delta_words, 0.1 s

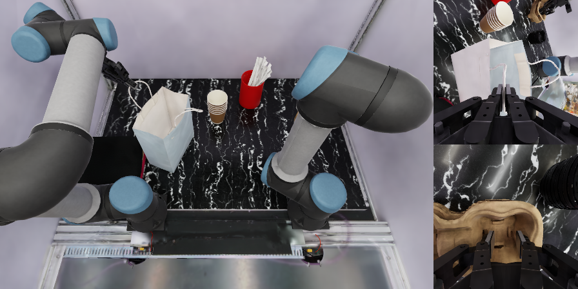R 405 856 656, -21 97 -13, -83 -25 -50, 32. L -286 588 588, 67 73 -14, 63 -66 -41, 4. Camera 941, 0 86 52, 100 0 0

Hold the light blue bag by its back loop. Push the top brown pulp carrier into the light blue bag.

R left 17 up 70 near 4 tipaway 0 open 15 L right 0 close 4
